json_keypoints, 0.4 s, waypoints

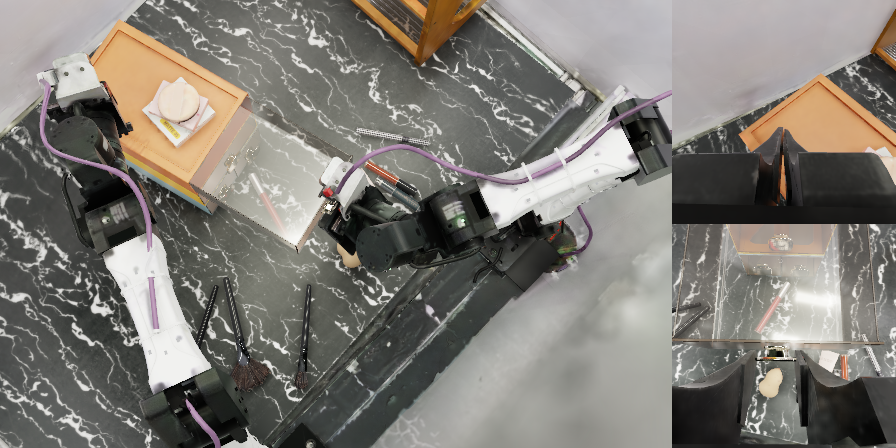R 224 -52 191, 85 20 -49, 24 -97 1, 39. L 567 79 287, 87 -43 -25, -45 -89 -2, 0. Camera 46 119 1264, 14 -15 -98, -71 -70 0
{"right": {"points": [121.8, -76.5, 249.3, 216.6, -23.3, 190.5, 230.8, -80.9, 191.2]}, "left": {"points": [462.6, 130.6, 317.7, 562.0, 69.7, 287.3, 571.0, 87.6, 287.7]}}

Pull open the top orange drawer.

{"right": {"points": [121.7, -76.5, 248.5, 215.2, -15.7, 190.1, 233.0, -89.6, 191.0]}, "left": {"points": [431.8, 156.6, 322.2, 516.2, 79.5, 277.9, 541.9, 122.4, 280.4]}}
